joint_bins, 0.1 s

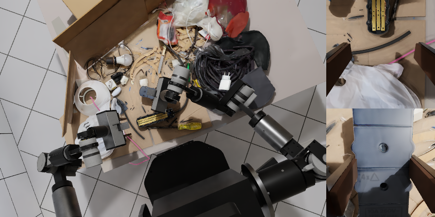R joints 159 -109 -119 -71 25 120 -6, 481 -8 79, 22 15 -96, 80 -60 8, 44. L joints -145 -84 143 -120 -70 112 0, 393 160 159, -4 -35 -94, -100 10 1, 60. Camera 318 20 1419, 7 -2 -100, -38 -92 0

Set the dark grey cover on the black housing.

127 126 127 125 138 130 114 128 128 128 128 128 128 128 128 207
